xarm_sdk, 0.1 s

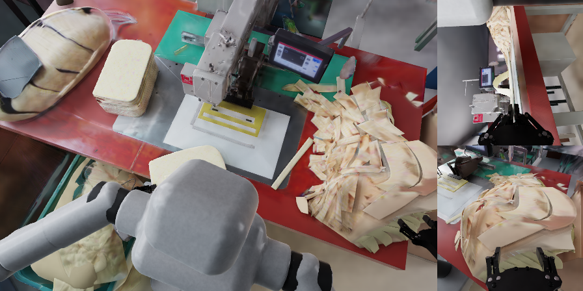R 256 -555 205, 71 38 -60, 47 -88 -1, 70. L 115 249 39, 66 -75 -4, -3 3 -100, 3. Camera -20 -46 1050, 34 12 -93, 34 -94 0
right.set_servo_cartesian([255.8, -554.9, 204.6, -179.5, -53.2, 27.4])
right.set_gripper_position(850)
left.set_servo_cartesian([115.1, 248.6, 39.0, -92.6, 0.0, -138.8])
left.set_gripper_position(33)

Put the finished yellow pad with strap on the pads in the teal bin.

left.set_servo_cartesian([116.4, 247.6, 41.2, -92.2, 0.1, -138.9])
left.set_gripper_position(0)
